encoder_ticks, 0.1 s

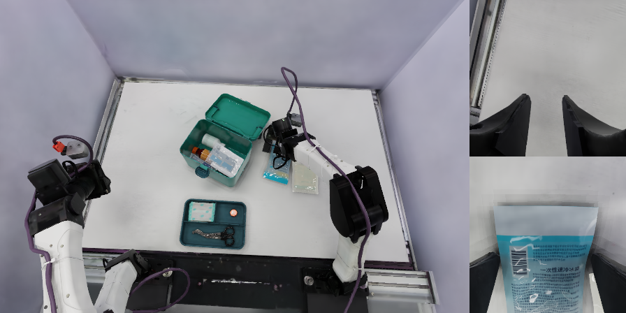R joints 23 122 84 -26 19 33, 442 -155 17, 50 -13 -86, -25 -97 0, 91. L joints 31 58 48 -38 10 10, 243 424 175, 66 20 -72, 28 -96 0, 34. Camera 49 10 866, 39 2 -92, 5 -100 0
2307,3441,3000,1750,2261,2427,91,2396,2704,2599,1619,2160,2167,34

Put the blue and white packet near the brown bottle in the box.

2290,3425,2957,1794,2234,2415,88,2396,2704,2599,1619,2160,2167,34
